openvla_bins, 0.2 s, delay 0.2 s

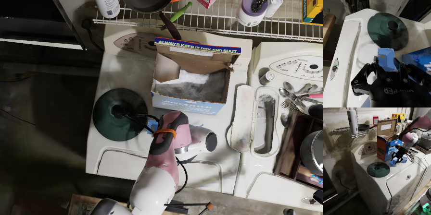R -17 90 1375, -56 -8 83, 12 -99 -1, 58. Camera 1401, 0 -22 -98

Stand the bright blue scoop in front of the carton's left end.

128 128 128 128 128 127 255
